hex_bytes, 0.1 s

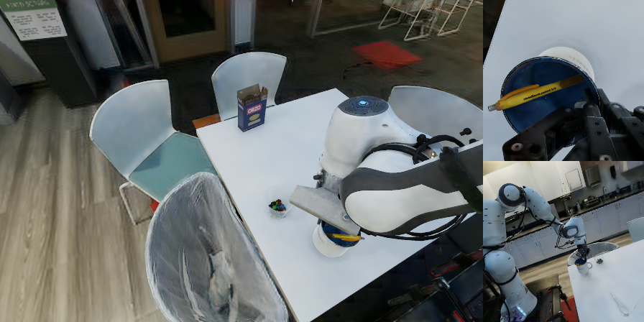R 222 556 280, 8 99 -8, -79 11 60, 8. Camera 662, 2 76 65, 100 -2 0

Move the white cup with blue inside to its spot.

85880682F7FF8168CAFFD
